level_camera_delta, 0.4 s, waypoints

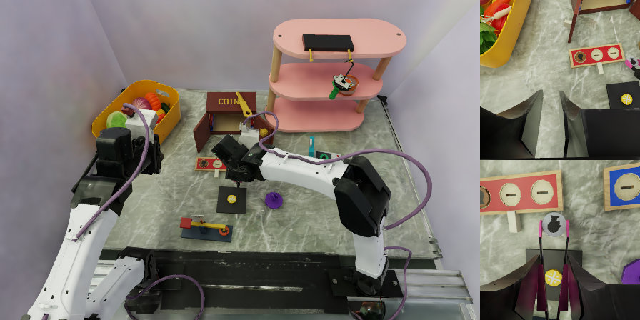R 0 759 452, -6 78 62, 99 14 -7, 31. L -223 613 421, 15 50 85, 99 -1 -17, 18. Camera 846, 1 83 55, 100 -1 0

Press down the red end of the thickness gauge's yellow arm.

R478516535535493484497 L500500500499499500499
